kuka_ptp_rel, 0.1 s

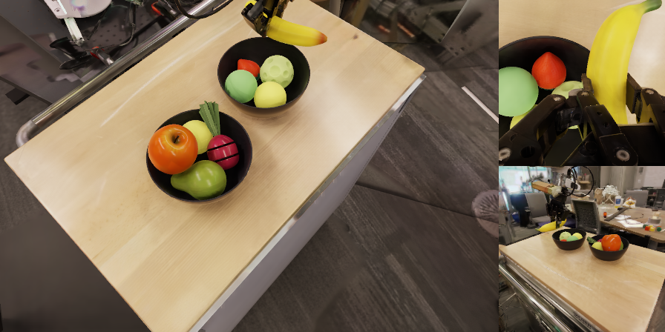R joints 2 19 2 -100 8 107 0, 581 71 114, -22 12 -97, 1 99 12, 33. Camera 891 -336 557, -30 34 -89, 75 66 0

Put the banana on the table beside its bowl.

PTP_REL {A1 0.43, A2 -0.58, A3 0.36, A4 -1.62, A5 0.98, A6 0.59, A7 1.17}
GRIP(0.4)
